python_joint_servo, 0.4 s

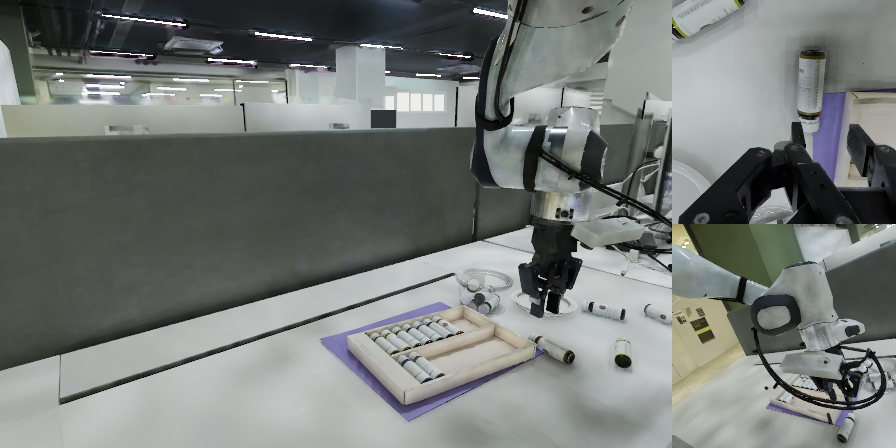R joints 42 52 -59 -127 73 133 -61, 473 -182 82, 0 4 -100, 15 99 4, 33. Camera 145 492 404, 81 -54 -23, -56 -83 -2
arm.servo_j([0.726, 0.910, -1.029, -2.225, 1.275, 2.314, -1.069])
arm.gripper.move(0.033)

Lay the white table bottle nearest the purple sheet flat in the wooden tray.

arm.servo_j([0.723, 0.944, -1.017, -2.207, 1.296, 2.333, -1.070])
